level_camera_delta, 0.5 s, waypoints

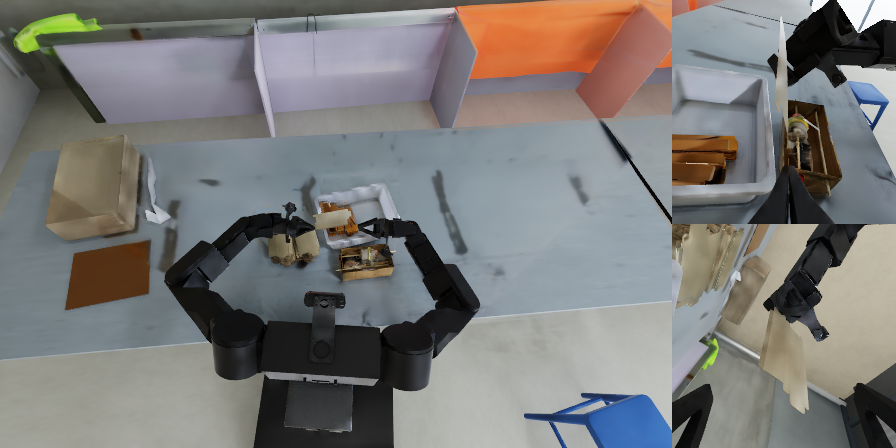R 99 1106 638, -100 1 3, -2 -83 -56, 94. L -79 1114 639, 96 25 8, 14 -23 -96, 0. Camera 1333, 1 86 51, 100 -1 0

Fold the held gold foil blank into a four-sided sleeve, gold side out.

R485501505504488500499 L499504505505510510499
